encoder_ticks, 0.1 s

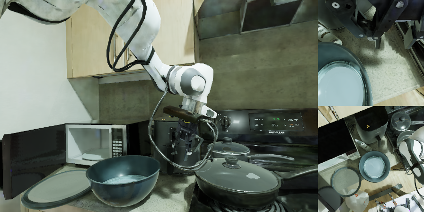R joints -15 17 -4 -105 17 113 -9, 578 -138 178, -4 28 -96, -31 -92 -26, 45. Camera 0 -291 359, 93 38 2, 38 -93 -3
1872,2238,2003,852,2241,3334,1946,45

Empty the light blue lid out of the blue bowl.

1902,2150,2037,706,2216,3431,1816,45
